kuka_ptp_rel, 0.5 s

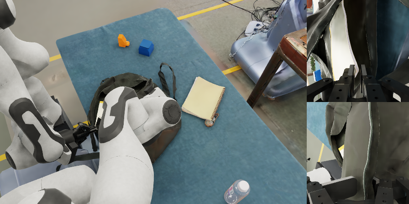R joints 86 -41 -73 -160 5 146 -55, 315 -10 188, -21 63 -75, 35 -67 -65, 0. L joints -79 5 -13 -166 67 116 -126, 163 39 75, 83 25 -51, -49 -14 -86, 7. Camera 172 -516 1048, 25 48 -84, 89 -45 0

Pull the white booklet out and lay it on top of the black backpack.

R: PTP_REL {A1 0.15, A2 0.07, A3 -0.11, A4 0.15, A5 -0.05, A6 -0.18, A7 0.22}
R: GRIP(0.2)
L: PTP_REL {A1 0.13, A2 -0.01, A3 -0.21, A4 -0.08, A5 0.09, A6 -0.04, A7 -0.24}
L: GRIP(0.0)
